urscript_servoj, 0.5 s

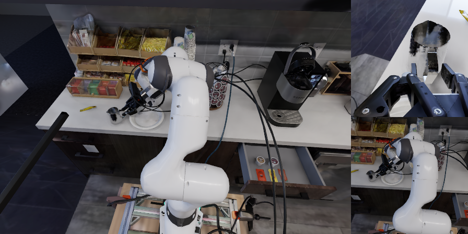R joints 1 44 25 -104 52 127 48, 503 411 71, -33 77 -54, 92 39 -1, 44. Camera -204 2 852, 67 8 -74, 12 -99 0
servoj([0.0150, 0.7606, 0.4352, -1.8076, 0.9158, 2.2159, 0.8306])
rq_move(129)

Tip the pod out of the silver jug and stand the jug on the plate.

servoj([0.0113, 0.7797, 0.4438, -1.7963, 0.9331, 2.2286, 0.8095])
rq_move(255)
